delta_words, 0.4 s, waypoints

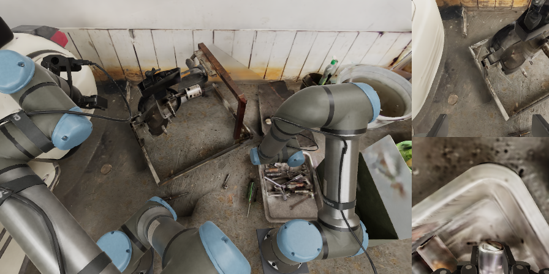R 360 1143 598, 0 100 0, 53 0 85, 27. L -364 533 470, -5 86 51, 100 3 4, 88. Camera 1162, -1 83 56, 100 1 0

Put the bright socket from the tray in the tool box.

R right 19 up 76 near 22 ccw 2 close 27
